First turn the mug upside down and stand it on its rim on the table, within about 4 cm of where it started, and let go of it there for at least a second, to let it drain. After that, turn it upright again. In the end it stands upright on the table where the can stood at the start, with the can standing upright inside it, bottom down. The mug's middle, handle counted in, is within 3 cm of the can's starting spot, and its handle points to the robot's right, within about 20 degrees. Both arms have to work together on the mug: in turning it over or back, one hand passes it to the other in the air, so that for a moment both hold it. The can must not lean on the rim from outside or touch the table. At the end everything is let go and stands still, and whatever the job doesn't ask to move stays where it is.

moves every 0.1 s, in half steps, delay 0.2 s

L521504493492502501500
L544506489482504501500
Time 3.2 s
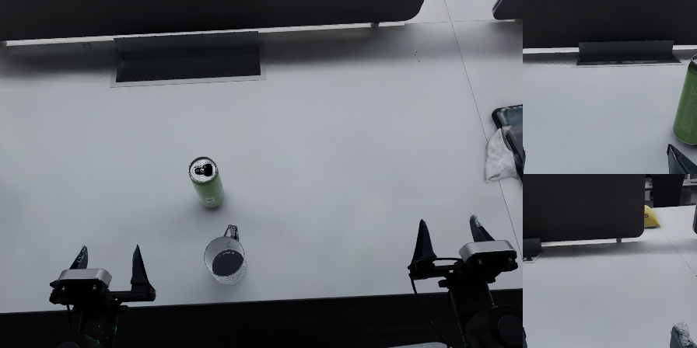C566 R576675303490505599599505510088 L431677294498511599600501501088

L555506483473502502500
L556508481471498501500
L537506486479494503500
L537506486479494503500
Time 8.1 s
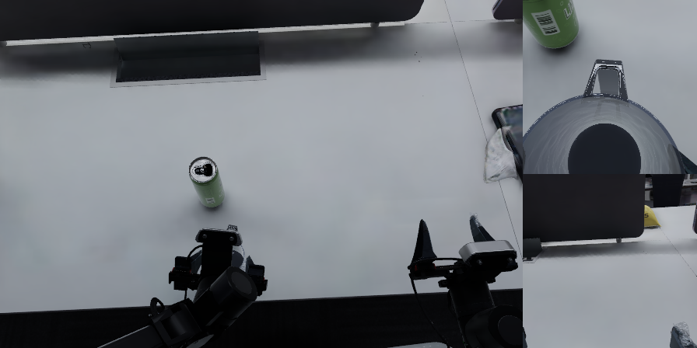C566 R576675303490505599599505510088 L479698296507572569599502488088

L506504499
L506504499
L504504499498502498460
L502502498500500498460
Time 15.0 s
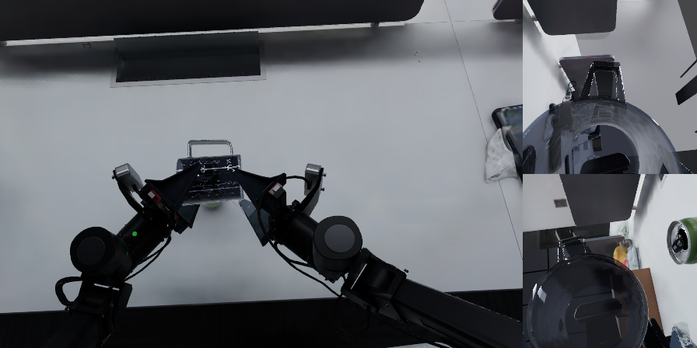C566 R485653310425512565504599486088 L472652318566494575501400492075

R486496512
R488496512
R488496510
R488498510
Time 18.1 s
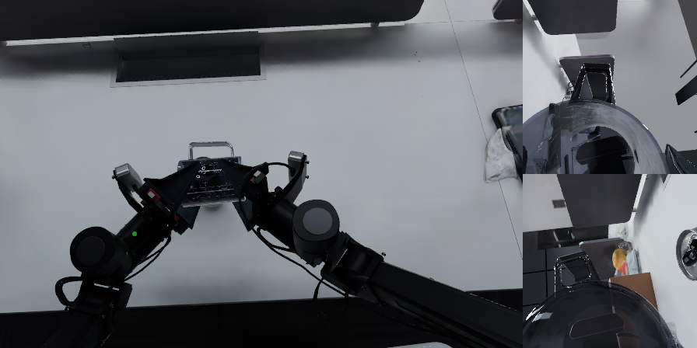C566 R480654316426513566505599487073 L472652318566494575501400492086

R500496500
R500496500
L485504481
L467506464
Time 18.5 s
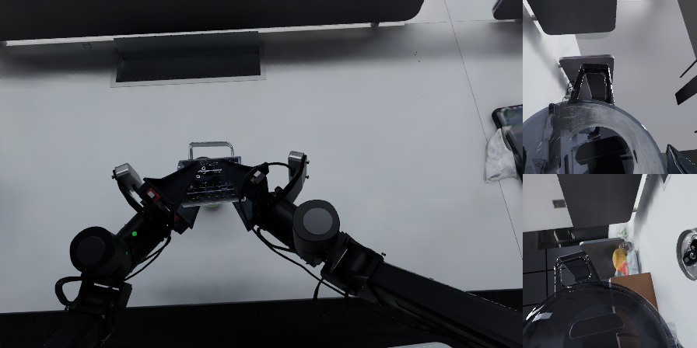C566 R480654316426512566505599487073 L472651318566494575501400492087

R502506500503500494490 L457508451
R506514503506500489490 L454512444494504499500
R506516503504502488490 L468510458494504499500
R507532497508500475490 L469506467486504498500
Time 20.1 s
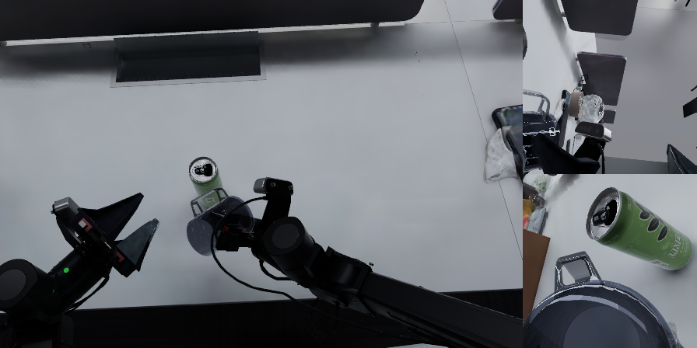C566 R479677304431547555566572520073 L453649302566507575499400510088

R495532481518486462490
R497530483518488462490
R497530483518488462490
R495532483518488462490
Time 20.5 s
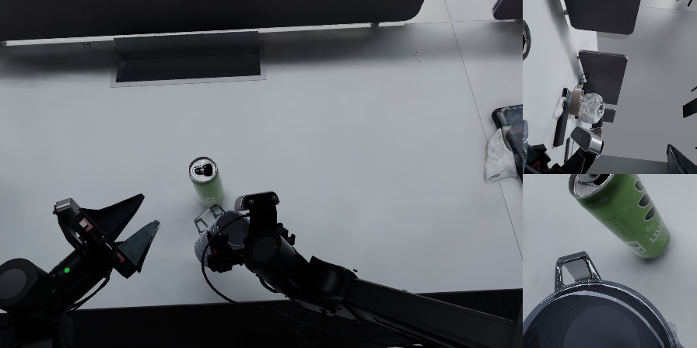C566 R479685300440558555579550534073 L453650302566508575499401511088

R495532483518486462490
R497532483518486462490
R498528486518488464490
R497516491514494478490
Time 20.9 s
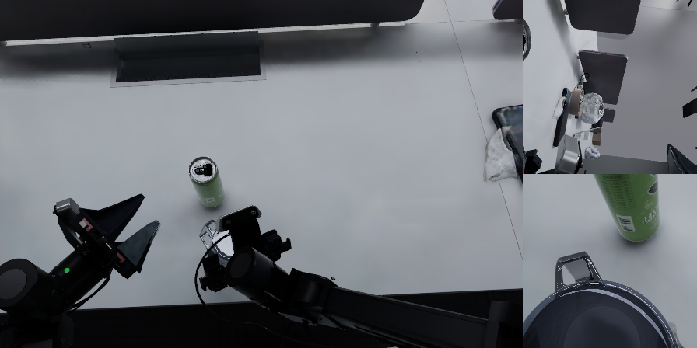C566 R479693296450566556585525547073 L453650302566508575499401512088

R499512494511496484490
R496510497508498487490
R497510495508498487490
R496506497506498491490
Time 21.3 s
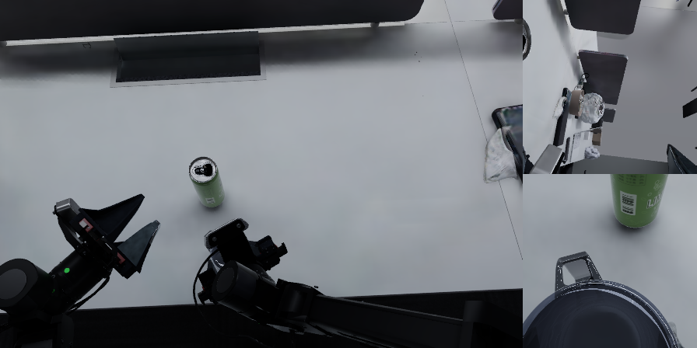C566 R480698293458569558585507553073 L453650302566508575499401512088

R496504499505500495490
R498508502
R498514500
R500518500500500498490
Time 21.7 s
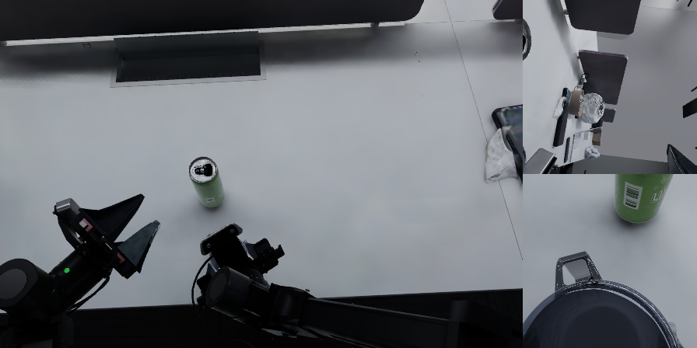C566 R479700293461570560584500554073 L453650302566508575499401512088

R501518496
R503516494
R505516493
R505516493494498497516
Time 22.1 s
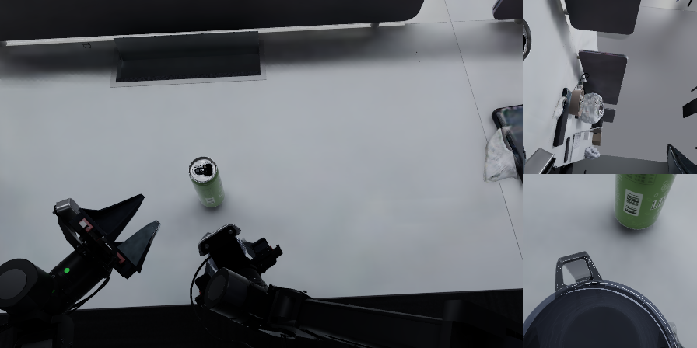C566 R478700294461568562584499554073 L453650302566508575499401512088

R505516493494498497516
R505516493496500497513
hold
R496496501
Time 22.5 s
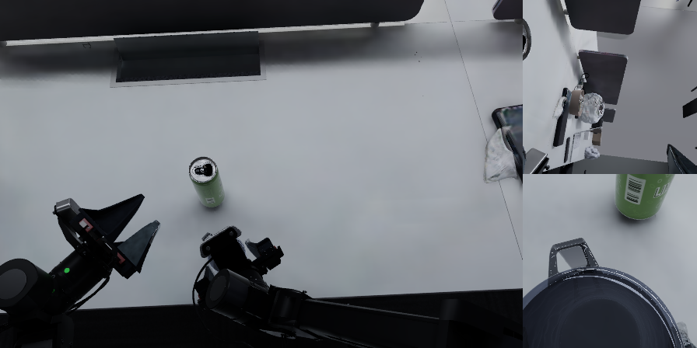C566 R479703293462570560583498555086 L453650302566508575499401512088

R498496502
R498496502
R498496502
hold
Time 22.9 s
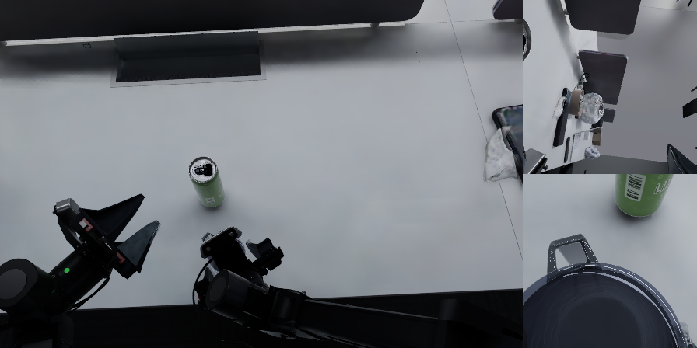C566 R479703293462570560584499555087 L453650302566508575499401512088

hold
hold
hold
hold
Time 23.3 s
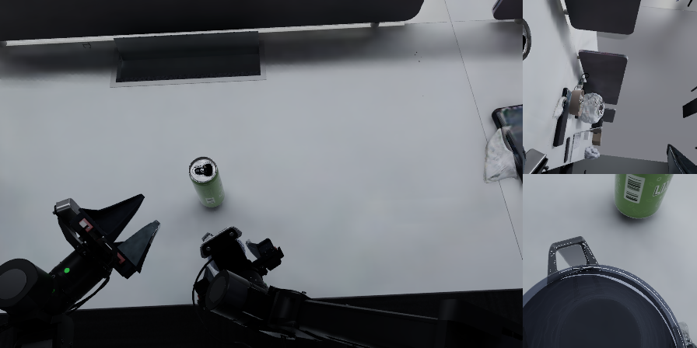C566 R479703293462570561584499554087 L453650302566508575499401512088

hold
hold
hold
hold
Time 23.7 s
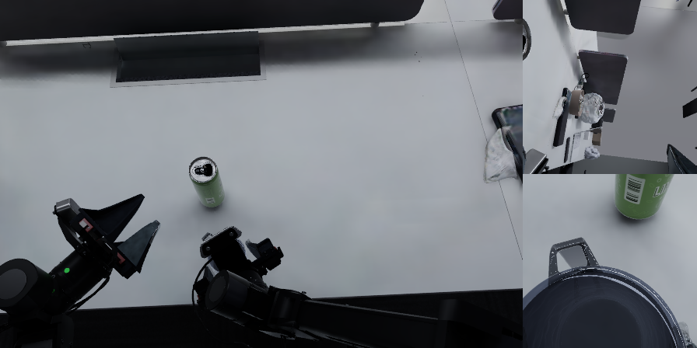C566 R479702293462570561584499554087 L453650302566508575499401512088

hold
hold
hold
hold
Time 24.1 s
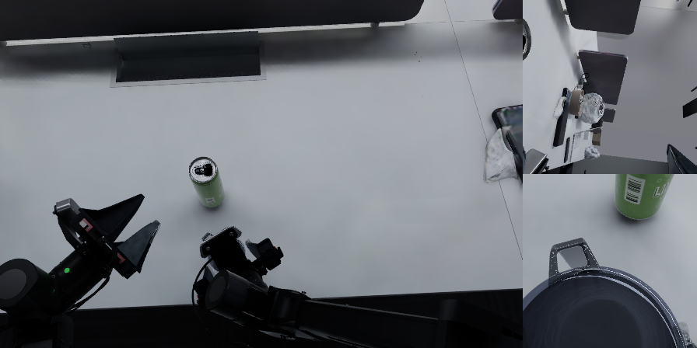C566 R479702293462569561584499554087 L453650302566508575499401512088

hold
R500500500500500500460
R500500500500500500460
R500500500500500500460
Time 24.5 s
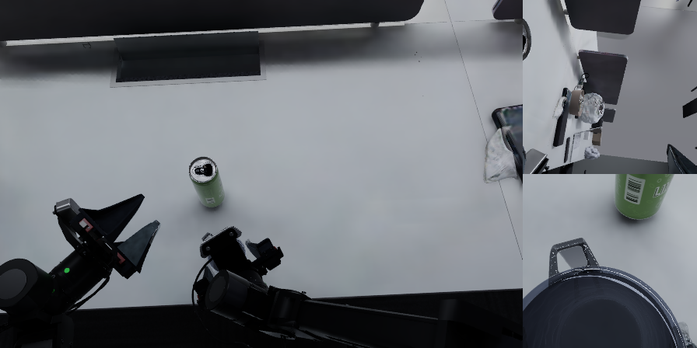C566 R479702293462569561584499554080 L453650302566508575499401512088

R500500500500500500460
R500500500500500500460
R501478504497500506490
R501458506496500512490
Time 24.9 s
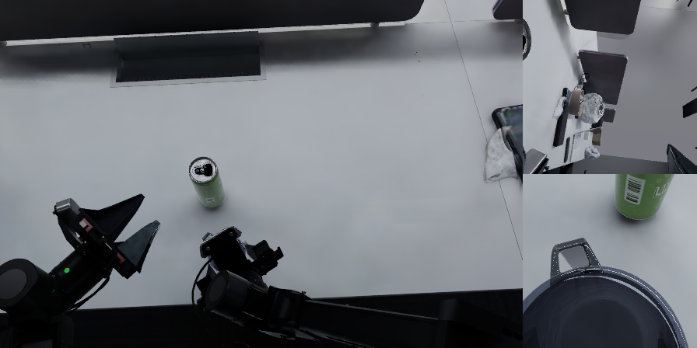C566 R479702293462569561584499554073 L453650302566508575499401512088

R501434518495502521490
R499424528496504526490
R499424530496504528490
R501426533494502525490
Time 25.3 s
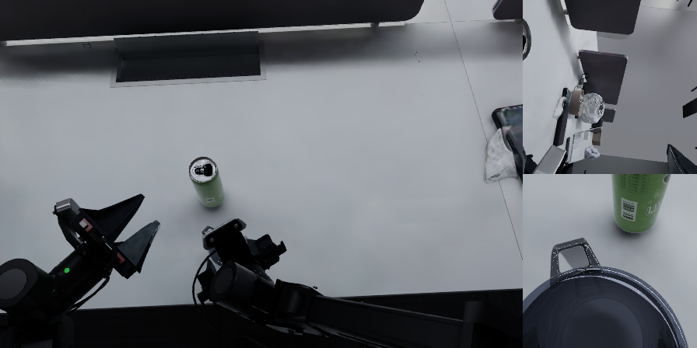C566 R479695295457568560584507553073 L453650302566508575499401512088

R499426532494500527490
R501424533494502527490
R498446522497500520490
R499444520496500524490
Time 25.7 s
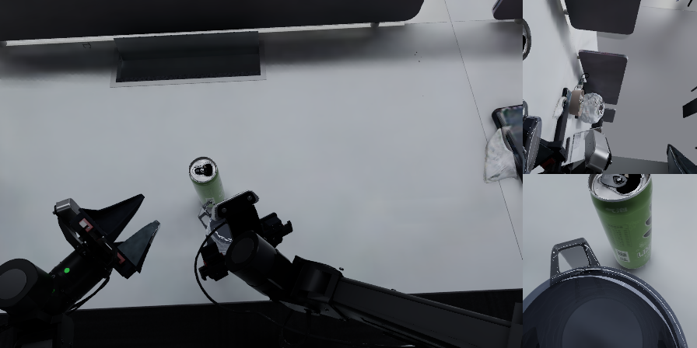C566 R480682302448562559584522550073 L453650302566508575499401512088

R498436526493500531490
R497432528495502532490
R495442521496504536490
R492456511493502541490
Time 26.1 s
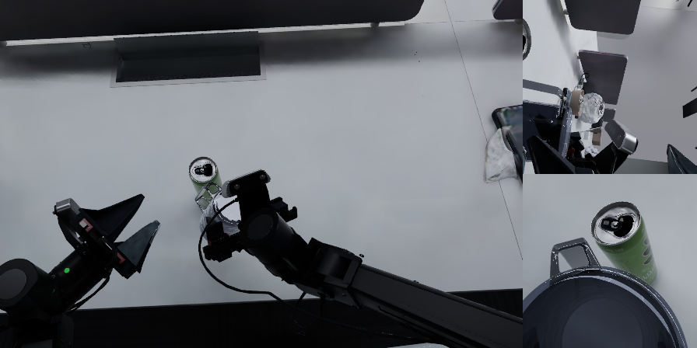C566 R481672307441556558581535547073 L453650302566508575499401512088

R494462509492504547490
R493464507492504549490
R492462509492504551490
R493460507494502552490
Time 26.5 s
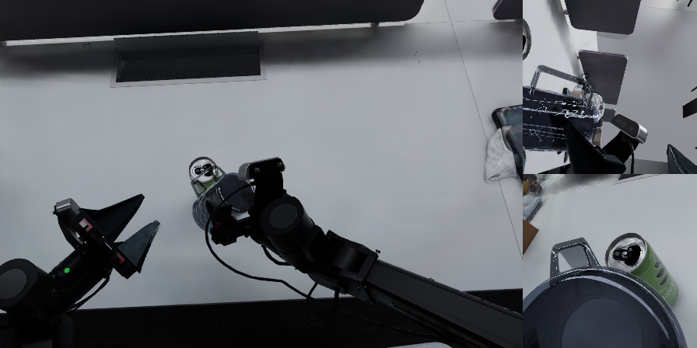C566 R480667310432544559572555541073 L453650302566508575499401512088

R495458507494504552490 L506500501
R495458507494504552490 L510500502
R495458507494502550490 L520500503
R495462507495502546490 L526500504
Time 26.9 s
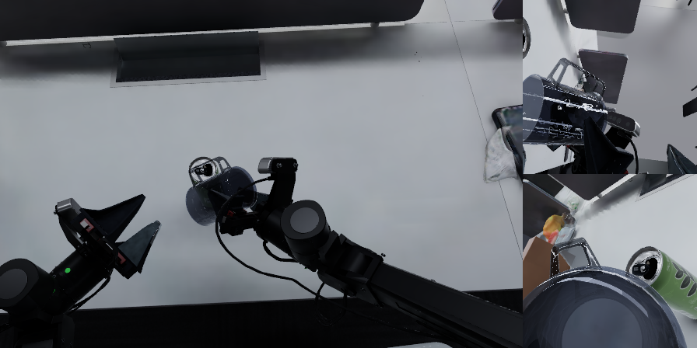C566 R480663312425527560555576534073 L454650302567508574499401512088

R497470504497500534490 L519498505
R497470504496502536490 L507498505
R497470504495502542490 L499498504
R499476504499502532490 L497498504
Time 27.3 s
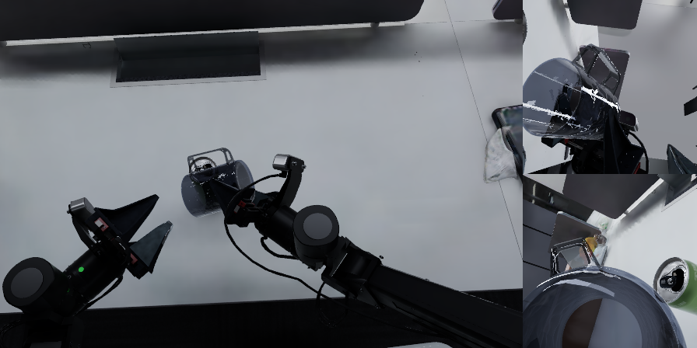C566 R479659313423512562536589528073 L458651302567508574499401512088

R501472504499502530490 L497496504
R501470504499504534490 L498496502
R501476504497502532490 L498496502
R502476502497502530490 L498498502
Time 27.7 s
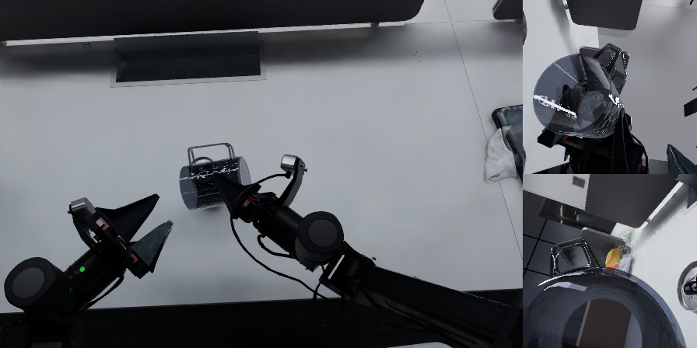C566 R479656315423499564519595524073 L458651302567508574499401512088

R502474502497502532490 L500498502
R502480500500500522490
R500484498502498511490
R501486496503498505490
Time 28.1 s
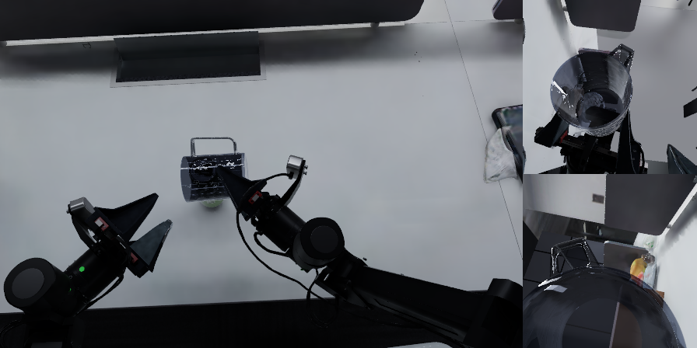C566 R479653316426488567503598521073 L458650302566508575499401512088

R501490496
R501490496
R501490496
R501492496
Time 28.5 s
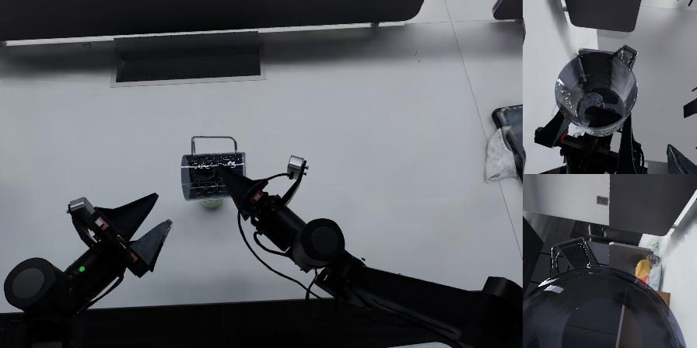C566 R479653316427487567501598521073 L458650302566508575499401512088

R500494498
R500496498
R500496498
hold
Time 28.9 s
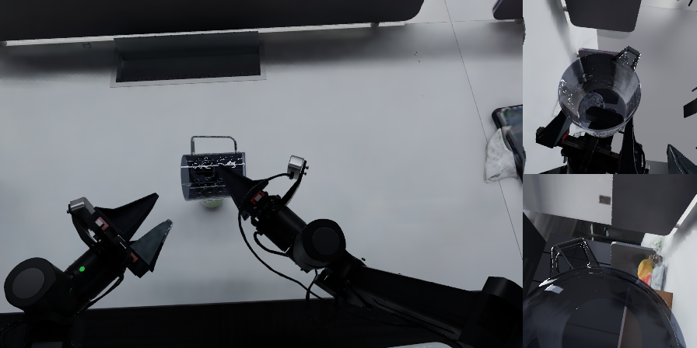C566 R479652316426486566500598521073 L458650302566508575499401512088

hold
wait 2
L507500507
L514500514
L522498524502502502500
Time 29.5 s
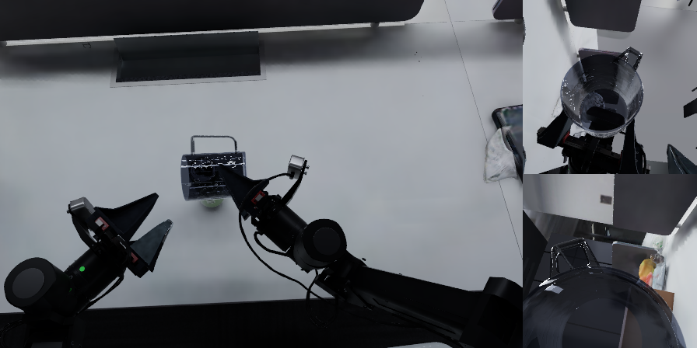C566 R479652316426485566500598522073 L458650302566508574499401512088

L527494531
L536494538
L538496543
L527496535502500500500
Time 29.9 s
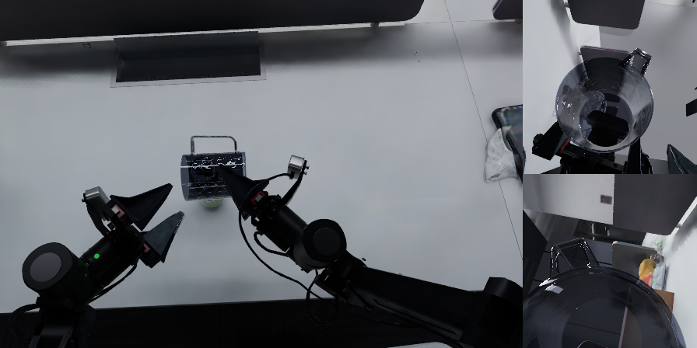C566 R479652316426485566500598522073 L463651307568509573500401513088

L520494528
L520494524
L519496521
L515496519
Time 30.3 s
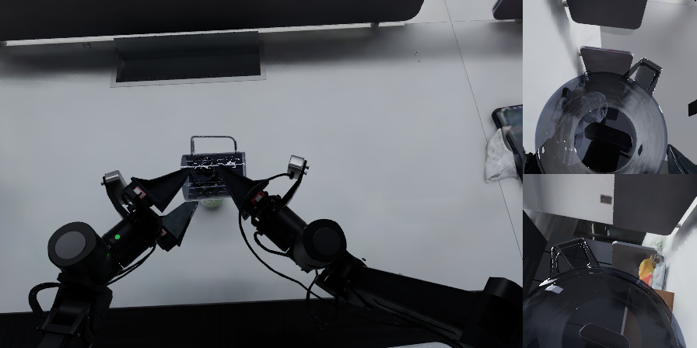C566 R479652316426485566500598522073 L469652313568510573500401513088

L512496516
L510496512
L508496511
L508494511
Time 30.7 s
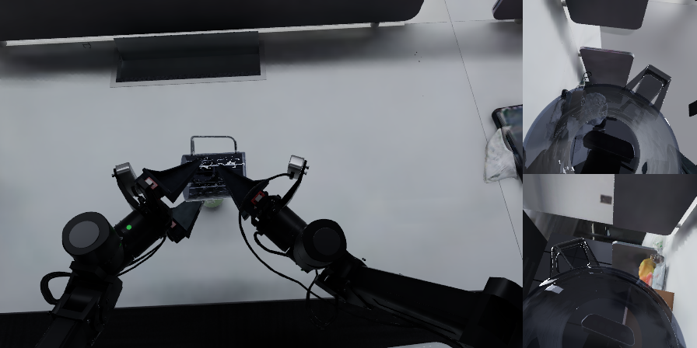C566 R479652316426485566500598522073 L472652317568510573500401513088

L510494512
L507496507
L501496504
L500494502
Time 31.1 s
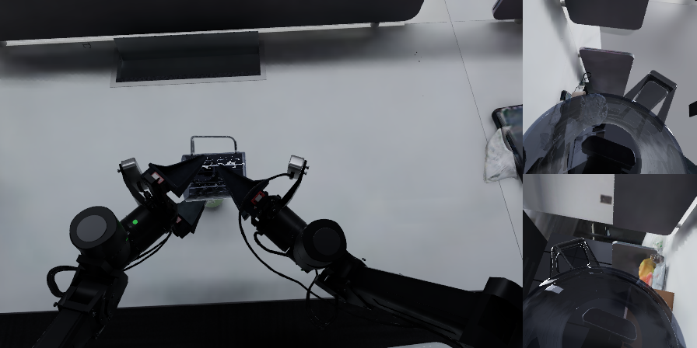C566 R479652316426485566500598522073 L474652319568510573500401513088

L500494502
L500496500
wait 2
L500498500502500500460
L500498500502500500460
L500500500500500500460
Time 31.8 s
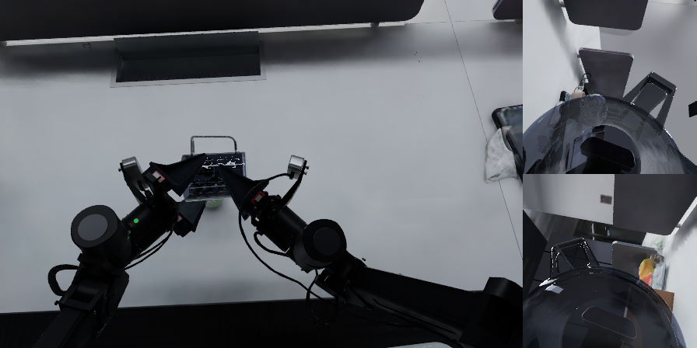C566 R479652316426485566500598522073 L474652319568509573500401512081

L500498500500500500460
L500500500500500500460
hold
hold
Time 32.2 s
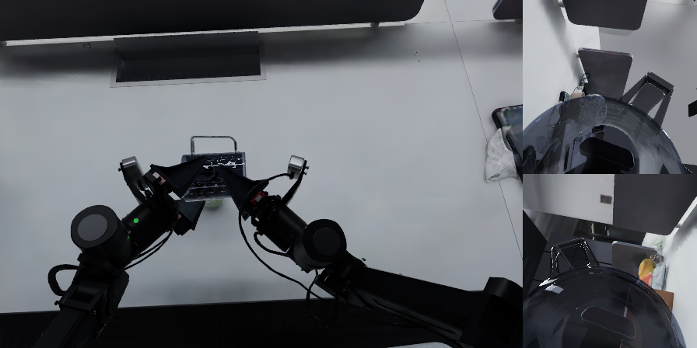C566 R479652316426485566500598522073 L474652319568509573500401512075

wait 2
R500500502500500500515
R500500502500500500515
R500500500500500500513
hold
R500504502
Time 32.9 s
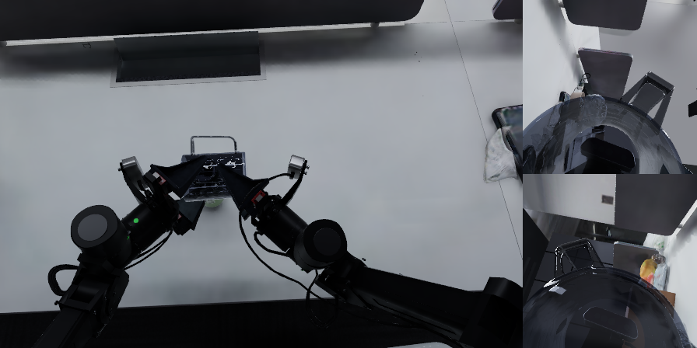C566 R479651315426484566499597522086 L474652319568509573500401512075

R500504502
R500504502
R521508481
R543512460
R533506469
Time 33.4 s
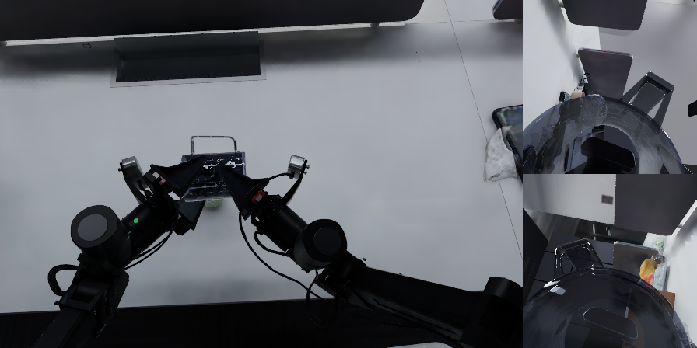C566 R480652315426485566500598522087 L474652319568509573500401512075

R535506471502502498500 L491500503503504505490
R548514463503500494500 L485500508506506511490
R539510470 L487498506507506509490
R516510488508498485500 L478498509511512518490
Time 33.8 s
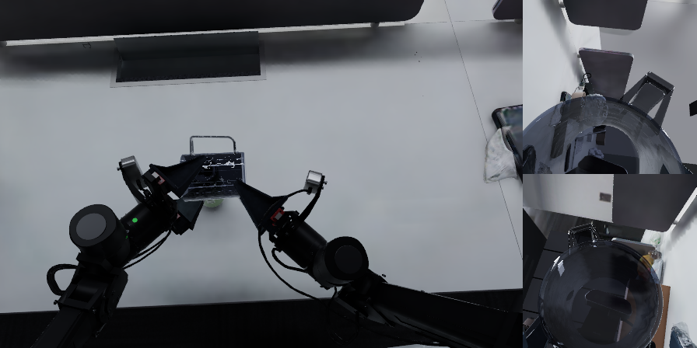C566 R487654308426486565501598522087 L473652320568510573502401511075

R502518500512494474500 L463500516516518527490
R492526509516492464500 L454500519519522533490
R486526514519490460500 L457504517521524536490
R483526516519490458500 L457504515520526538490
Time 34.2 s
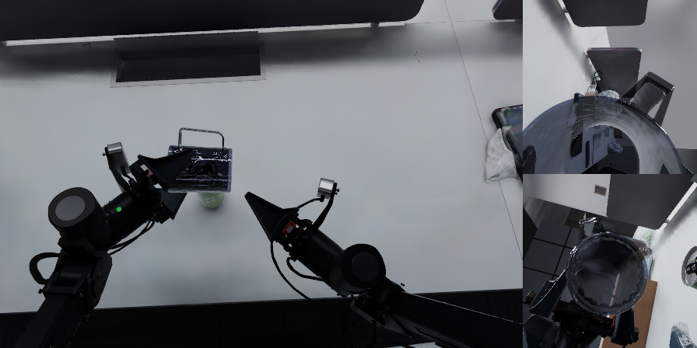C566 R491655306423490563510596528087 L467651323571513569515401504075

R483528516519490458500 L455506515520526538490
R483530518517490458500 L455506513521526536490
R483532518517490456500 L456508511519526535490
R485534518517490456500 L456508511519526535490
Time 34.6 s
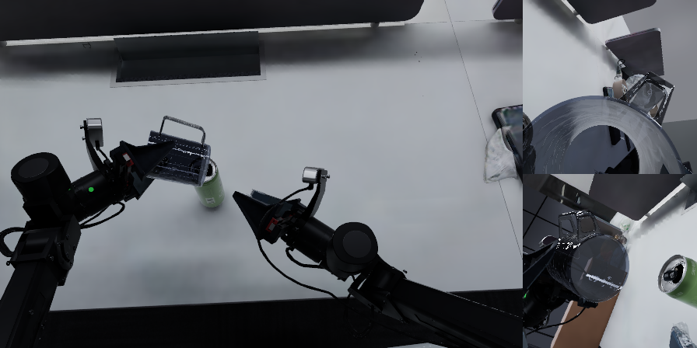C566 R488659309418502557530587540087 L457651328576522562537408488075

R485534518517490456500 L456506511519526533490
R485532518517490456500 L456506509519526533490
R487532518519490458500 L458506509519526533490
R487532518519490458500 L460510508519528531490
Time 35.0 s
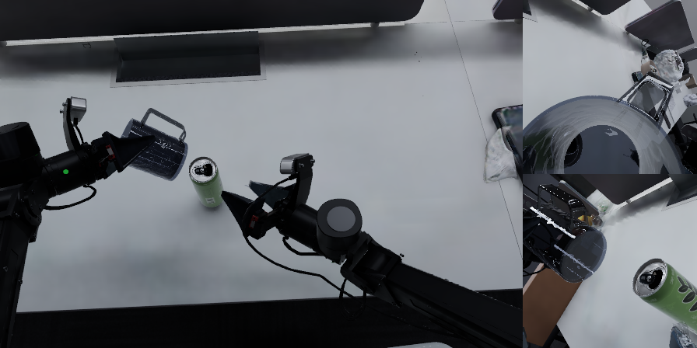C566 R485663313417517553547571551087 L447651333577533555555421472075

R487532518517490456500 L463514506519528531490
R487530518517490456500 L474532500517526531490
R491532519519490457500 L482548497517524533490
R491534519519490457500 L488562496519524533490
